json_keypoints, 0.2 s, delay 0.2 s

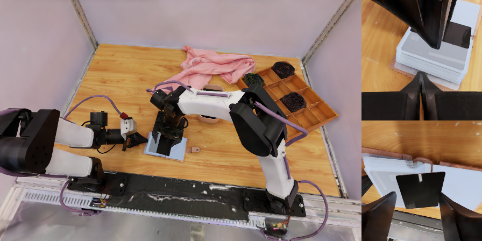R 182 95 27, -2 24 -97, -8 -97 -23, 60. L 182 173 21, 28 -90 -33, -96 -29 -2, 0. Camera -116 -3 714, 50 5 -86, 11 -99 0
{"right": {"points": [184.3, 66.2, 143.6, 184.9, 133.3, 36.4, 178.2, 56.0, 17.7]}, "left": {"points": [148.2, 280.8, 60.8, 172.0, 169.7, 20.9, 191.2, 175.5, 21.3]}}

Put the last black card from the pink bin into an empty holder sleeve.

{"right": {"points": [182.7, 68.4, 145.5, 184.9, 136.3, 35.7, 178.7, 42.8, 19.0]}, "left": {"points": [144.0, 283.0, 56.6, 167.9, 173.4, 12.8, 186.9, 179.4, 12.6]}}
